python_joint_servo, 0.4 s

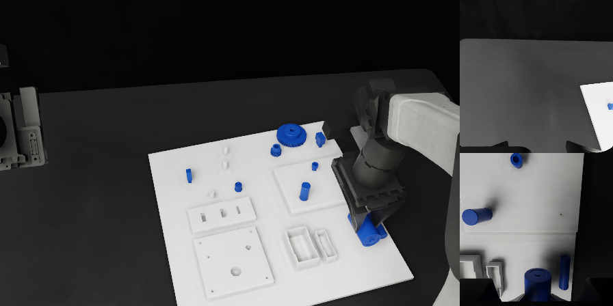R joints -4 95 65 -53 -2 -12, 272 -272 55, 13 3 -99, 13 -99 -2, 30. L joints 1 73 72 -40 1 -1, 342 251 218, 74 -1 -67, 1 -100 2, 74. Camera -126 4 706, 67 -8 -74, -13 -99 0
right.servo_j([-0.076, 1.653, 1.138, -0.926, -0.043, -0.204])
right.gripper.move(0.030)
left.servo_j([0.012, 1.276, 1.249, -0.704, 0.015, -0.010])
left.gripper.move(0.074)

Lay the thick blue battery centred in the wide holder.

right.servo_j([0.175, 1.606, 1.188, -0.992, 0.000, 0.047])
right.gripper.move(0.000)
